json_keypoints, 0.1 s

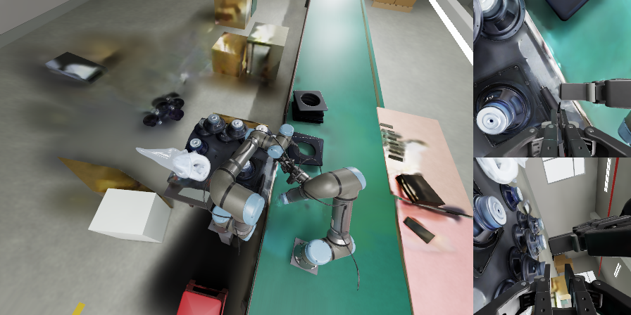R 475 53 249, 44 90 0, 22 -11 97, 23. L 447 81 259, 0 0 -100, -42 -91 0, 7. Camera -263 91 1304, 51 19 -84, 37 -93 1
{"right": {"points": [422.3, -54.8, 248.7, 470.7, 55.2, 227.9, 480.2, 50.4, 270.0]}, "left": {"points": [446.7, 81.6, 379.2, 441.4, 69.0, 259.2, 452.8, 93.6, 259.2]}}

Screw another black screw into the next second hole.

{"right": {"points": [422.4, -54.8, 248.5, 470.6, 55.3, 227.4, 480.4, 50.4, 270.3]}, "left": {"points": [443.8, 75.7, 381.5, 439.5, 66.6, 261.5, 448.2, 84.6, 261.5]}}
